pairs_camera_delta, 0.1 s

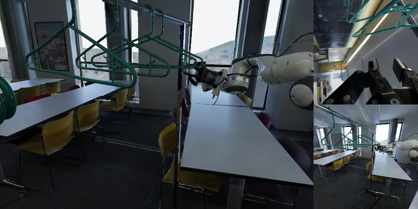R 147 -177 912, -88 -23 -42, 33 -93 -19, 32. Camera 710, 1 -96 -28

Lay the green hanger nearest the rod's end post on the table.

position x=-5 y=-46 z=-41 rotation rx=+4.7 ry=-14.3 rz=+0.9 grip=-1
